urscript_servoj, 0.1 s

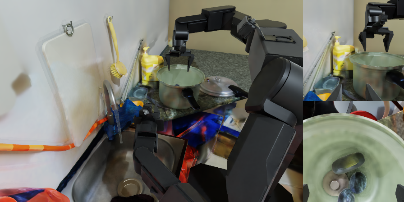R joints -87 67 92 -99 -64 74 39, 329 -271 207, -10 44 -89, 95 31 5, 93. L joints 22 -42 -37 100 49 -45 11, 359 81 219, 19 -95 25, -98 -19 1, 25. Camera 173 662 656, 25 -78 -57, -95 -31 0
servoj([-1.5198, 1.1642, 1.6000, -1.7319, -1.1084, 1.2924, 0.6766]) # right
rq_move(19) # right
servoj([0.3784, -0.7367, -0.6459, 1.7436, 0.8569, -0.7858, 0.1934]) # left
rq_move(192) # left

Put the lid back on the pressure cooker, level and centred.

servoj([-1.5806, 1.0324, 1.6429, -1.6867, -1.1251, 1.2405, 0.7810]) # right
rq_move(42) # right
